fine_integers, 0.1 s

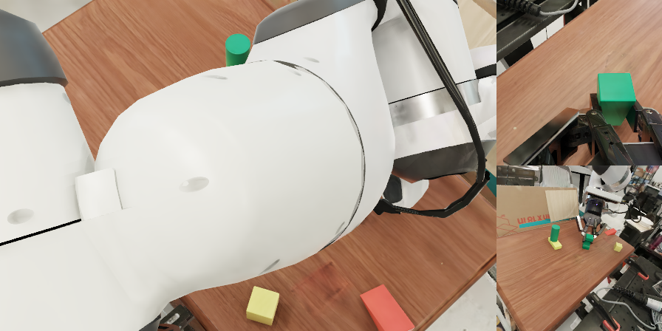R 524 -18 38, -54 54 -64, 71 70 -1, 30. Camera 290 -321 812, 27 34 -90, 78 -62 0
52378,-1808,3782,-8925,-21224,-4031,2960

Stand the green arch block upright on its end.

52232,-773,4026,-8539,-20934,-4185,12
